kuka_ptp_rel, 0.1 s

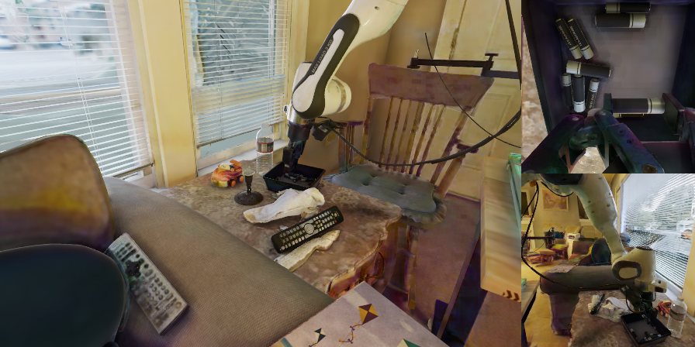R joints 1 54 -5 -102 15 164 -20, 657 -46 73, 14 1 -99, -10 100 -1, 50. Camera 219 780 476, 51 -75 -42, -82 -57 1

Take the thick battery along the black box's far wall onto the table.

PTP_REL {A1 0.06, A2 -0.65, A3 -0.09, A4 -1.29, A5 -0.12, A6 0.32, A7 -0.03}
GRIP(10.2)
